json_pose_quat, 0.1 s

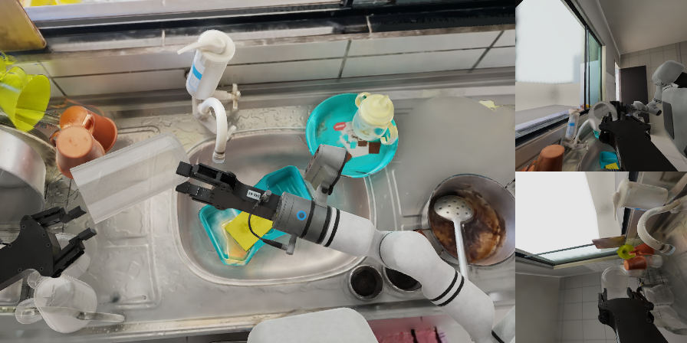R 325 143 309, 36 92 14, -9 18 -98, 55. L 265 281 336, 43 -90 9, -90 -43 0, 29. Camera 107 58 928, 34 -3 -94, -8 -100 0
{"right": {"position": [0.325, 0.143, 0.309], "rotation": [0.749, -0.635, 0.170, -0.085], "gripper": 0.055}, "left": {"position": [0.265, 0.281, 0.336], "rotation": [0.393, 0.571, -0.361, 0.624], "gripper": 0.029}}

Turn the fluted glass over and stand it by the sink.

{"right": {"rotation": [0.749, -0.635, 0.169, -0.085], "gripper": 0.045}, "left": {"position": [0.269, 0.272, 0.335], "rotation": [0.395, 0.571, -0.360, 0.623], "gripper": 0.028}}
